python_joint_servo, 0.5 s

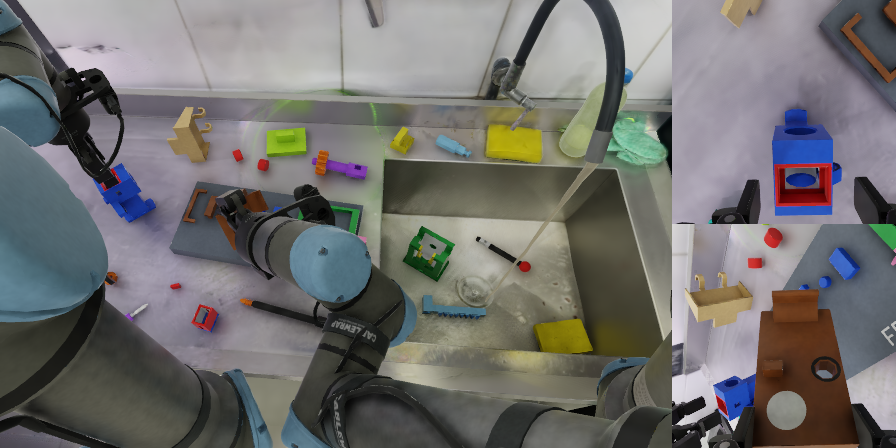R joints -18 -108 -125 12 77 114, 380 228 417, 46 60 -66, -55 -40 -74, 66. L joints -54 -99 -109 -61 92 84, 494 500 397, 0 0 -100, -75 -66 0, 64. Camera 73 10 1020, 47 8 -88, 9 -100 -4
right.servo_j([-0.317, -1.889, -2.185, 0.205, 1.339, 1.987])
right.gripper.move(0.066)
left.servo_j([-0.950, -1.729, -1.900, -1.070, 1.598, 1.464])
left.gripper.move(0.064)

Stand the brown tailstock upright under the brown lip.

right.servo_j([-0.479, -1.999, -2.093, 0.347, 1.676, 2.406])
right.gripper.move(0.026)
